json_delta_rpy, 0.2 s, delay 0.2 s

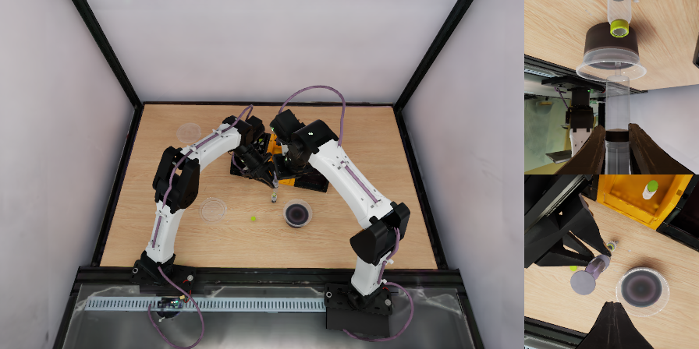R 291 -47 232, 17 16 -97, 35 -93 -10, 0. L 306 -11 135, -40 -68 -61, 86 -51 0, 15. Camera -133 -22 968, 49 5 -87, 11 -99 0

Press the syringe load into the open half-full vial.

{"right": {"position": {"x": 3.3, "y": 4.6, "z": -1.9}, "rotation": {"roll": 0.1, "pitch": -0.1, "yaw": 0.0}}, "left": {"position": {"x": 0.6, "y": -0.3, "z": -1.7}, "grip": 0.00}}
